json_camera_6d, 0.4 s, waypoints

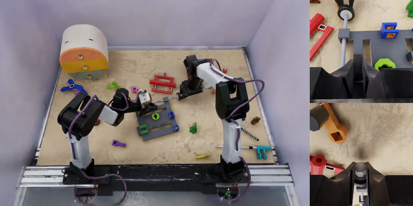R 150 -40 1092, -3 44 90, 28 87 -41, 18. L -6 17 1034, 92 -12 37, 28 87 -41, 14. Camera 966, 0 -49 -87
{"right": {"position": [0.150, -0.040, 1.092], "rotation": [0.960, -0.237, 0.149, 0.279, 0.867, -0.414], "gripper": 0.018}, "left": {"position": [-0.006, 0.017, 1.034], "rotation": [0.269, -0.476, -0.837, 0.279, 0.870, -0.406], "gripper": 0.014}}

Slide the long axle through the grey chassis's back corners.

{"right": {"position": [0.141, -0.038, 1.090], "rotation": [0.960, -0.248, 0.130, 0.280, 0.868, -0.410], "gripper": 0.000}, "left": {"position": [-0.006, 0.017, 1.034], "rotation": [0.269, -0.477, -0.837, 0.279, 0.870, -0.406], "gripper": 0.000}}
